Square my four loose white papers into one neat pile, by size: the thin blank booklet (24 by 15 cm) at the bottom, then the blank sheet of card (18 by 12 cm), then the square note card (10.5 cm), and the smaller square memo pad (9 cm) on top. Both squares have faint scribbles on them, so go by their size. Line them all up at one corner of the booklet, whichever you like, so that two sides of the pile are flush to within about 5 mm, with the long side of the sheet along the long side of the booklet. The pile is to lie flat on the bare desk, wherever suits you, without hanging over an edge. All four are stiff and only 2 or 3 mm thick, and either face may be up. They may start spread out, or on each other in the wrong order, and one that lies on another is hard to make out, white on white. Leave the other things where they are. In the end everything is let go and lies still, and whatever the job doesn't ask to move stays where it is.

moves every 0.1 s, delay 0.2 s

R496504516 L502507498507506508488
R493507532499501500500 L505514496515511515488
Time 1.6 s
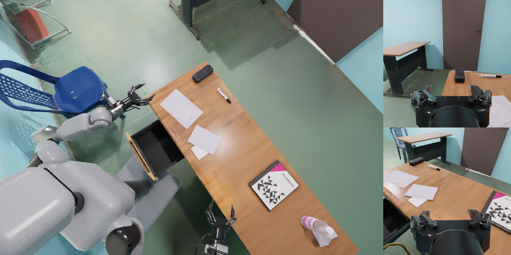C576 R537736222524556579596497473088e447709113 L445742368570529566569500427088e308745299

R485509549499500501500e526490500 L505519497517513518481e480452532
R482511557499500501500e536486501 L506520495517513518487e485452532
R478516559498500502500 L504519497518513519481
R478514560498500501500 L505520495517513518487
R478512560498500501500e561488517 L504519497517513518481
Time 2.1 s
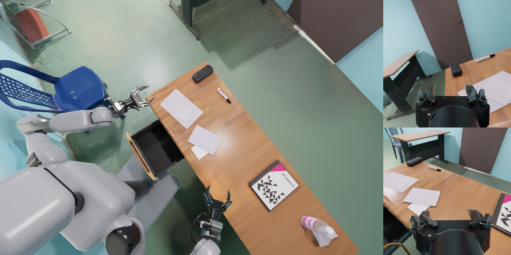C576 R533743248527559576595498468088e465706117 L449751366575532558541546421060e303729310

R477513560e568479523 L505520496516513518487
R477515558498500501494 L505518497517512518481
R478515556498501501494 L505518496517512518486e506483516
R477514557498500501495 L505518496517513518481e507484515
R477516556e572445575 L504518497517513518487
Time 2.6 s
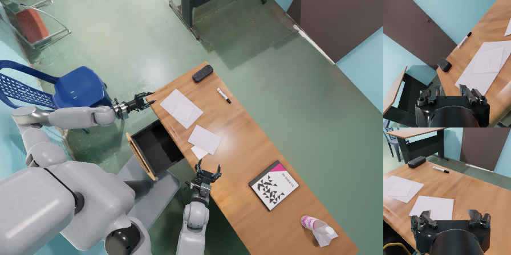C576 R524749276528561574594499465083e495697133 L451759363577538552507574434035e304721317

R480517553498500500500 L504517498516512517481
R478519552497501501500 L504516497517512517486
R477518552 L505515497517513517481
R477516553498501500500 L505515496516513517487
R475517552 L506516497509507510495
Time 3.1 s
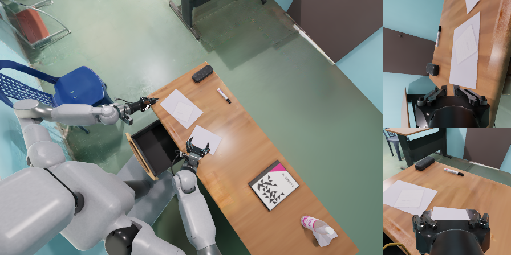C576 R512756305528563573593500464082e523676174 L453768361575547547467587464005e308717323

R472515552499501500500 L507519495502501502500
R471517551498502501495 L504514496
R471516551498502501495 L501507498
R472516550e486519564 Le499507496
R473516550499502500500e483522559 Le498507495
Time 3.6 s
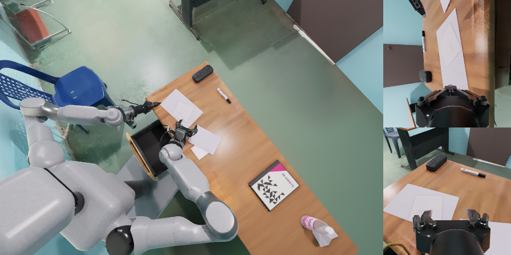C576 R497765332529566569592500462078e526674216 L456774360573549547458587473000e311718325

R481518538
R489515529
R499510513
R500503504
R501500501
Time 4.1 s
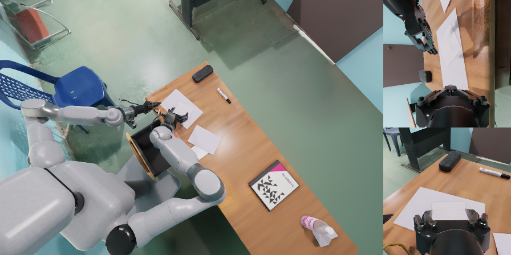C576 R487773349530567568592499461078e520681237 L456774360573549547458587473000e311720324

hold
hold
hold
hold
R504504510 L504511505
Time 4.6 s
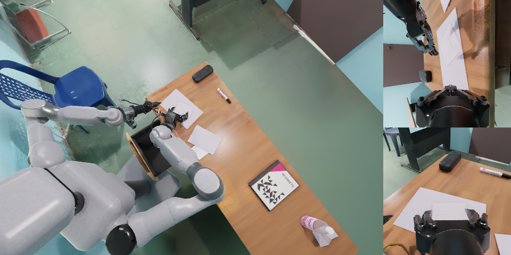C576 R488773349530567568592499460078e519683239 L456774360573549547458587474000e312721324

R508509520 L508522509
R514515530 L508527511
R518519537 L508526510
R516519530 L504518506
R513517520 L501512502
R506513508 L500508500e500509494
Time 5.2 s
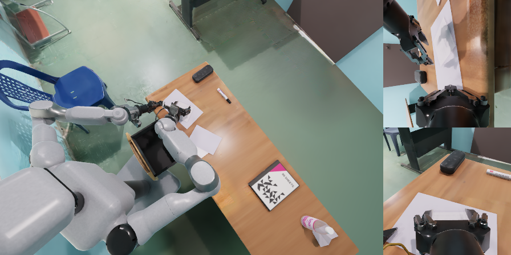C576 R493780363530567568592500460078e516687245 L460784364573549547458587473000e316726324

R504509501 L500507499e499510494
R501507500 L499505500
R500507500 L499503500
R500504500 L499502500
L499502500
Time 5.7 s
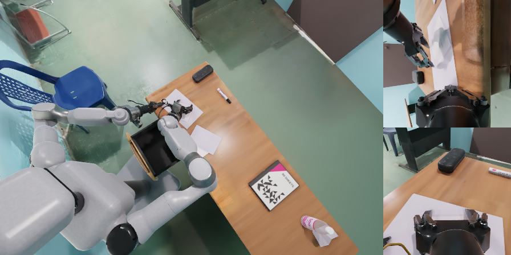C576 R494785365530567568592500460078e514690247 L460786364574549547459587474000e316729323

L499502500
L499502500
L499502500
L499502500
L499502500
L499502500
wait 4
R500502500 L499503500
R500504500 L499505500
R500504499 L499505499
R500504498 L499504499
R500504498 L499504499
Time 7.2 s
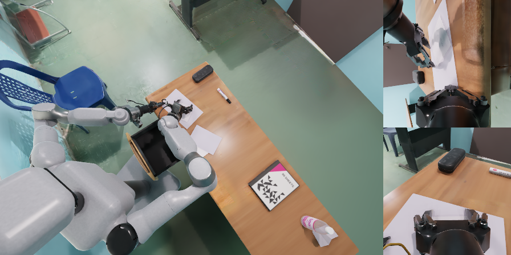C576 R494785366530566569592500460078e514690247 L460786365574548547459588474000e316729323

R500503498 L499504499
R500503498 L499504499
R500504498 L499504499
R500504498 L499504498
R500503498 L499504498
R500503498 L498504499
R500504498 L498504499
R500504498 L499504498
R500503498 L499504498
R500503498 L498504499
R498502492 L498504498
R495501486 L499504498
R493502478 L499504498
R492502475 L498504499
R492502471 L498504499
R491502468 L499504498
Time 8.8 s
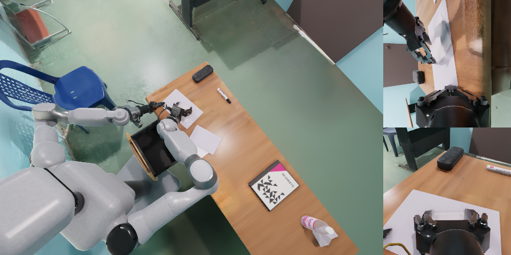C576 R493785359530566569592500460078e516689244 L460786365574548547459588474000e316730323

R490502466 L499504498e499506495
R490503466e507491488 L498504498e499507494
R490503466e506491489 L498504499
R491503466 L498504498
R492503471 L498504498
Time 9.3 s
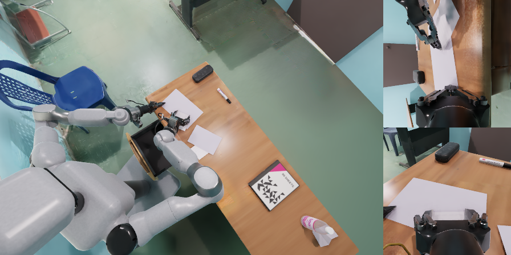C576 R490785344531566569592500460078e520687238 L460786365574548547459588474000e316731322

R492503476 L499504498
R494504479 L499504498
R495504480 L498504498
R495504479 L498504498e499507494
R494504478 L499504498e499508493
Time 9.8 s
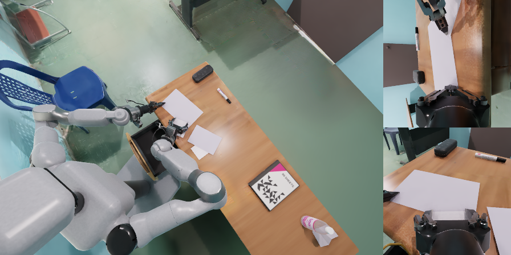C576 R487785334530566569592500460078e522686233 L460786365574548547459588474000e316731321

R494504478 L498504499
R495504479 L498504498
R496505481 L498504498
R496506482 L498504498
R497498487 L499504498
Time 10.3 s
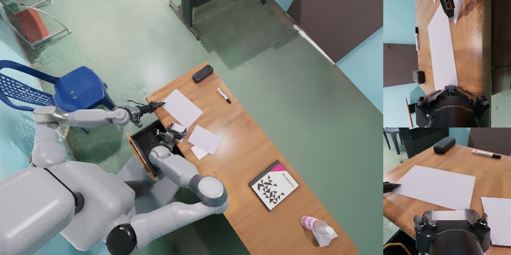C576 R485785326530565569592500460078e523685230 L460786365574548547459588474000e316733320

R498490493 L499504498e499506495
R499484499 L498500498e499506495
R500480502 L498496498
R500487502 L499492498
R500493502 L500487499
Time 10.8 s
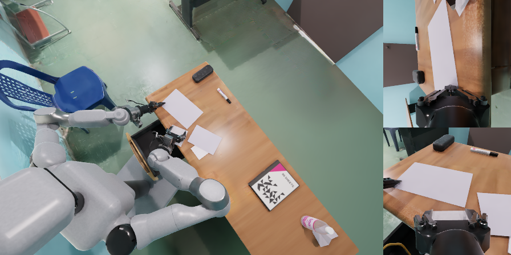C576 R484781322530567568592499460078e524683228 L460786365573549547459587474000e315734319

R500496501 L494482495
R500497501 L488477491
R500497502 L493482493e489495495
R500497502 L501487497e497502496
R500497501 L504491499
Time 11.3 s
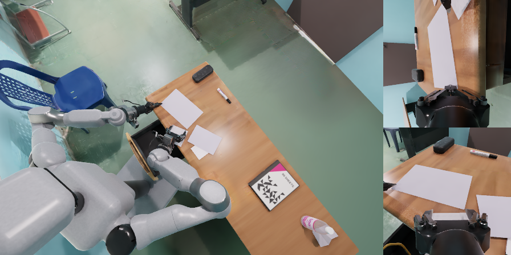C576 R484781322530567568592499460078e524682227 L455782362572551547457586473000e312731318

R500498501 L505491499
L505491499
L504491500
L503493500
L502496500
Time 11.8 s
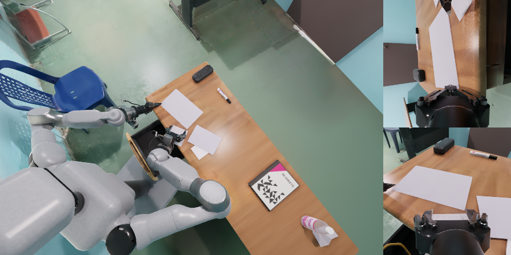C576 R484780322530567568592499460078e524682227 L455781362573550547458586473000e311731317

L501497500
L501498500
hold
hold
hold
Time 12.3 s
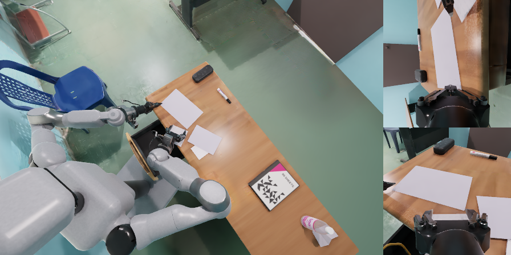C576 R484780322530567568592499460078e525682224 L456780362573550547458587473000e311731317

R514500499500501500500
R528501498500502500500
R547502496500504500500
R555502496500504500500
R561501496500505499500
R561501496500505499500
R560502496500504499500
